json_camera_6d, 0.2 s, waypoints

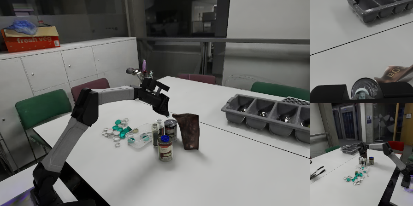R 64 65 1012, 77 34 53, 43 34 -84, 13. Camera 640, -6 -91 -41
{"arm": {"position": [0.064, 0.065, 1.012], "rotation": [0.467, -0.877, -0.112, 0.430, 0.336, -0.838], "gripper": 0.013}}

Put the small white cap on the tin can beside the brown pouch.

{"arm": {"position": [0.070, 0.083, 1.020], "rotation": [0.486, -0.868, -0.101, 0.415, 0.331, -0.847], "gripper": 0.022}}
